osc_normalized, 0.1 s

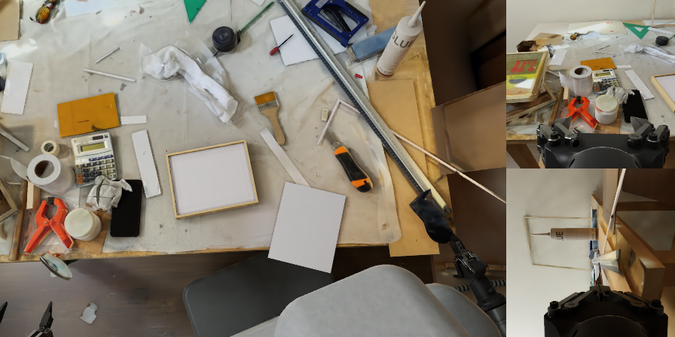R 99 -471 57, 100 2 -6, -6 0 -100, 1. L 294 455 238, 76 -30 -57, -37 -93 0, 89. Camera 127 41 1193, 26 -11 -96, -38 -93 0

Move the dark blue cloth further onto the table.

[-0.003, 0.033, -0.009, -0.009, 0.020, 0.006, 1.00, 0.000, 0.000, 0.000, 0.000, 0.000, 0.000, -1.00]
